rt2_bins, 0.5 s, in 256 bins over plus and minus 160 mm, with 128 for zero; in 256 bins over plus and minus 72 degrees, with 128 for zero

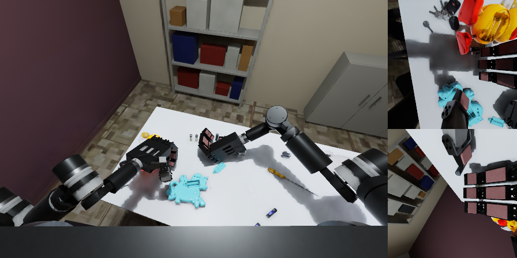R 631 -104 32, 30 15 -94, 13 97 20, 31, tips -23 93 159, -34 122 151, -39 144 128, -37 162 102. L 423 115 73, -5 -87 -49, -73 -30 61, 76, tips -26 -97 158, -9 -176 184, -16 -198 159, -12 -215 128. Base. Camera 111 2 738, 64 0 -77, 0 -100 0

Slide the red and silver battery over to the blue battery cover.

0 97 104 172 133 137 122 190 128 128 128 128 128 128 128 128 128 128 128 128 131 127 115 127 129 133 96 128 128 128 128 128 128 128 128 128 129 129 127 128 128 128
